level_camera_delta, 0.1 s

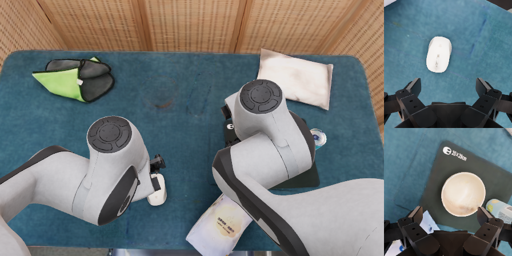R 176 710 239, 17 98 7, 89 -19 41, 85. L -131 729 150, -2 100 0, -93 -2 -36, 85. Camera 868, 1 93 37, 100 -2 0

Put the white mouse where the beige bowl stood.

R500500500500500500501 L523531492500522499500
